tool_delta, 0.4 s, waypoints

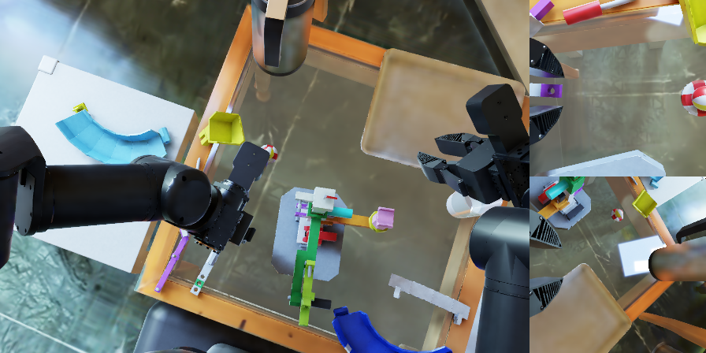R 253 841 196, -38 85 36, 79 9 61, 30. L -67 1061 107, -1 100 1, 89 1 -45, 31. Camera 1086, 0 98 19, 100 0 0

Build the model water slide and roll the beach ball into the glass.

R500500500500500500501 L499499506501500501469
